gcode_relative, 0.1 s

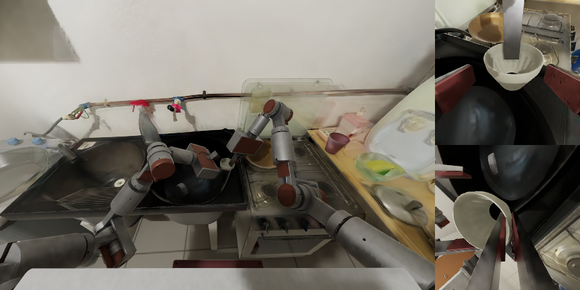R 526 -69 140, -21 47 -86, 37 -77 -51, 5. L 507 -19 152, 34 -71 -61, -91 -42 -1, 83. Base. Camera 60 -1 666, 75 0 -66, 0 -100 0

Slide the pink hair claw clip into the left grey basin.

T1 G91 G1 X7.7 Y-22.2 Z3.0 A-0.8 B0.5 C-1.8 S0.0
T2 G91 G1 X-0.1 Y11.5 Z5.9 A1.6 B-1.2 C0.6 S83.9
